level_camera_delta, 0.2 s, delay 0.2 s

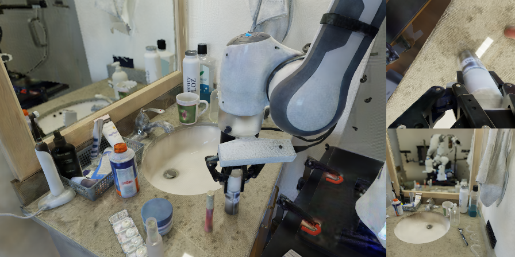R 91 425 443, 0 100 1, -99 0 -11, 36. Camera 502, -1 51 86, 100 1 0

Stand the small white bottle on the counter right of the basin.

R507475497498498499464
